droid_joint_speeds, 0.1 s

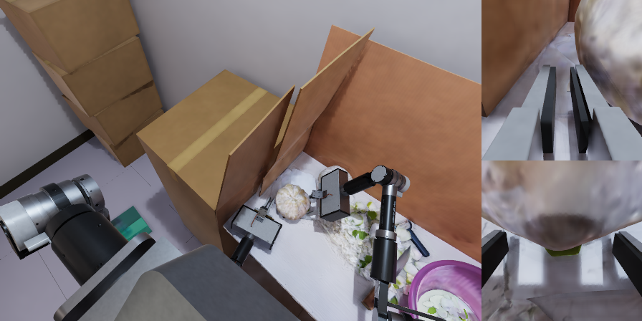R joints 153 -104 -108 -41 37 105 -89, 525 34 38, -20 40 -90, 88 48 1, 61. L joints -67 -97 145 -101 101 62 -83, 449 156 33, 97 17 -16, 18 -98 0, 7. Camera 72 -11 882, 44 36 -83, 64 -77 0

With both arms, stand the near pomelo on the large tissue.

[0.03, 0.01, 0.01, 0.00, 0.00, 0.04, 0.00, 0.26, 0.05, 0.02, 0.02, -0.07, 0.00, 0.02, 0.04, 0.90]
